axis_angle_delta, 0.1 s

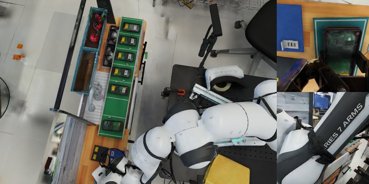R 591 389 20, 17 2 -98, -13 99 0, 59. Camera 455 201 1291, 5 -24 -97, -98 -19 0

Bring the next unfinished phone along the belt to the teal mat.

position: 0.0 -0.1 0.0; rotation: -0.20 0.98 0.05 0.3; gripper: 1.9
